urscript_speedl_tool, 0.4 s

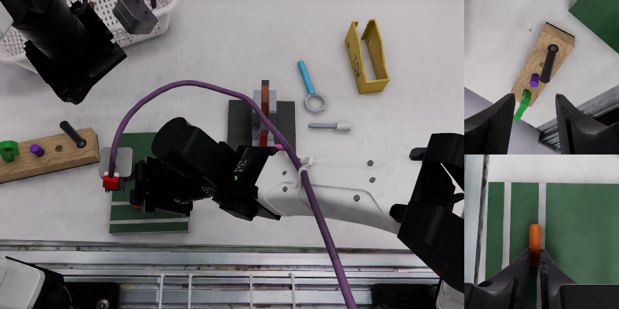R -142 645 163, -80 60 -4, -4 1 100, 9. L -233 502 301, 0 98 20, 61 16 -77, 38. Camera 690, -1 93 36, 100 1 0

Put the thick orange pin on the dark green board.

speedl(in_tool([0.000, -0.003, 0.001, 0.02, 0.00, 0.00]), a=5) # right
rq_move(255) # right
speedl(in_tool([0.022, 0.006, 0.026, 0.03, 0.28, -0.52]), a=5) # left
rq_move(140) # left
